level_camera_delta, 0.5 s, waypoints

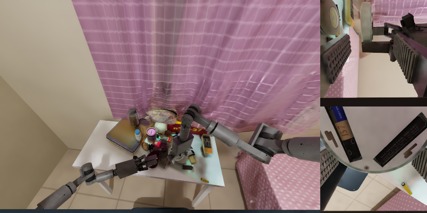R 108 712 335, 0 100 -1, 87 0 49, 78. L -28 691 317, 95 0 32, 0 -100 0, 49. Base. Camera 825, 0 68 73, 100 0 0

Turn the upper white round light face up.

R478488488500493501490 L524500506499499500499 B500500500
